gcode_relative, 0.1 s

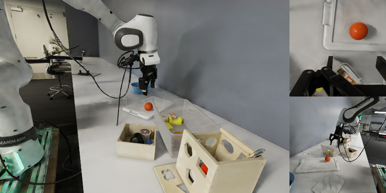R 556 9 156, 21 17 -96, 80 53 27, 74. Camera 207 -627 374, 43 84 -33, 90 -44 5

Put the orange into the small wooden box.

G91 G1 X0.4 Y6.9 Z-2.8 A0.0 B0.0 C0.0 S74.4
